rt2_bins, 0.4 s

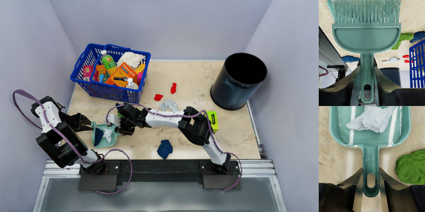R 186 200 54, -6 68 -73, 100 9 0, 26. L 178 350 143, 5 -37 -93, 99 10 1, 21. Camera -163 9 978, 48 -1 -88, 0 -100 1

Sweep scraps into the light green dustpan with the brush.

0 129 128 130 128 128 128 254 128 127 128 127 129 127 255
